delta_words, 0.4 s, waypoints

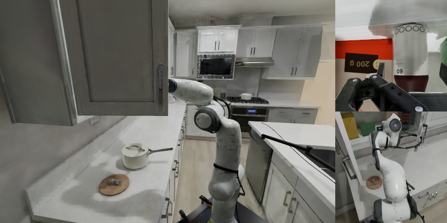R -353 119 1010, -81 48 32, -37 0 -93, 79. Camera 723, 0 27 96, 100 0 0

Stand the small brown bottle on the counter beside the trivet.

R left 1 away 1 tipaway 0 close 39
